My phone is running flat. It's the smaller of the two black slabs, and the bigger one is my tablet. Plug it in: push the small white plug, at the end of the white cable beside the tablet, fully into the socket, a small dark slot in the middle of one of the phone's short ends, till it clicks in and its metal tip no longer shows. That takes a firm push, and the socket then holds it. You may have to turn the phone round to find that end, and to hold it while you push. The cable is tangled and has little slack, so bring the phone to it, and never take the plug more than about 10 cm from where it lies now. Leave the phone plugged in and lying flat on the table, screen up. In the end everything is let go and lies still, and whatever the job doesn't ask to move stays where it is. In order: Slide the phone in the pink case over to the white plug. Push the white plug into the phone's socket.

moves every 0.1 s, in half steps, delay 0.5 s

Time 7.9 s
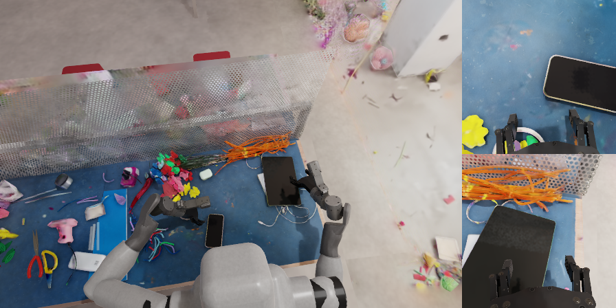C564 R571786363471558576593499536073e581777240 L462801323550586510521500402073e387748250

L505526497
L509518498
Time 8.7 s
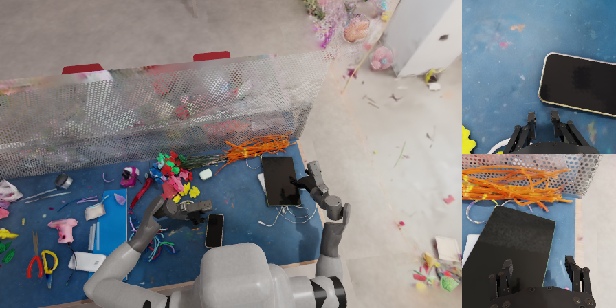C564 R571786363471558576593499536073e581777240 L464809322550586509518500402023e387748250

Re487504503 L527498508
R500496502 L533498509
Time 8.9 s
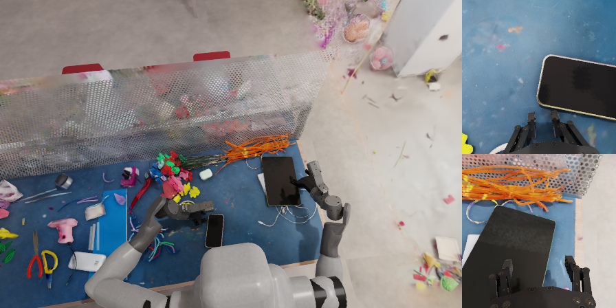C564 R571786363471558576593499536073e581777240 L466810322550586509517500401023e387748251

L535500507
L540500504
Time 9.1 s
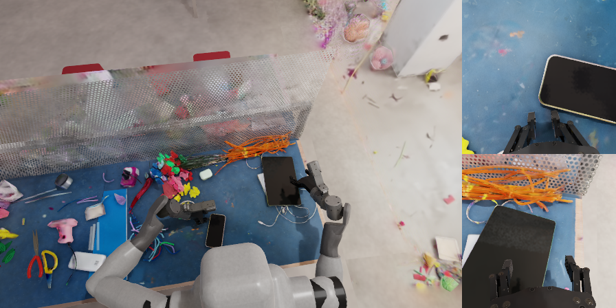C564 R571786363471558576593499536073e580777240 L468810323550586509517501401023e388748253

L542500505
L545498501
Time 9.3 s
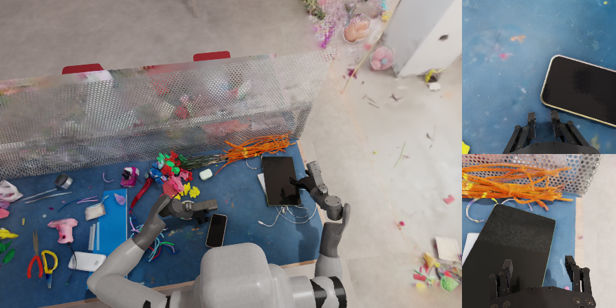C564 R571786363471559576593499536073e580777240 L470810323550586509517500401023e389749255

L545498499
R493502494 L546498495
